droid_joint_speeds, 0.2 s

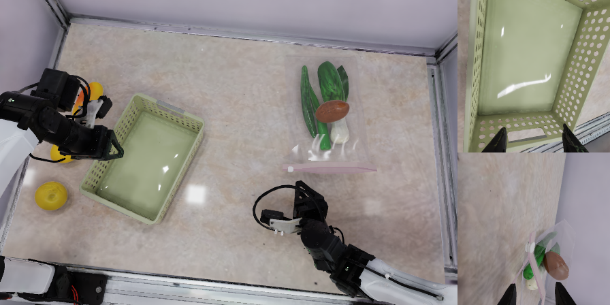R joints 59 88 27 31 38 -71, 274 -145 84, 87 26 -41, 39 14 91, 34. L joints -7 93 81 -73 22 -5, 299 302 159, 4 -38 -92, -6 -92 38, 50. Camera 71 20 920, 32 2 -95, 10 -100 1

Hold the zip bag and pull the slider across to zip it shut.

[0.00, 0.00, 0.00, 0.00, 0.00, 0.00, 0.64, -0.25, 0.13, 0.08, 0.37, 0.22, -0.58, 0.57]
